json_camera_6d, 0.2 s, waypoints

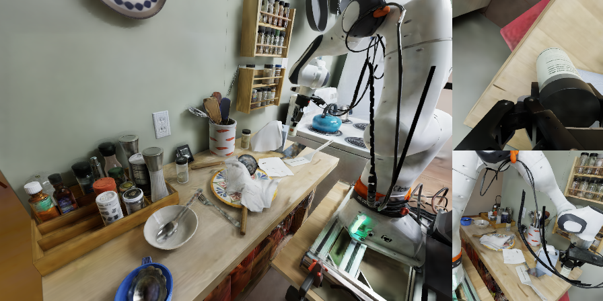R 405 -162 1083, -19 86 47, -18 44 -88, 50. Camera 473, 4 -88 -46
{"arm": {"position": [0.405, -0.162, 1.083], "rotation": [0.966, 0.249, -0.073, -0.180, 0.441, -0.879], "gripper": 0.050}}

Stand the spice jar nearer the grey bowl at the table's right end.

{"arm": {"position": [0.407, -0.162, 1.082], "rotation": [0.970, 0.234, -0.061, -0.163, 0.447, -0.879], "gripper": 0.010}}
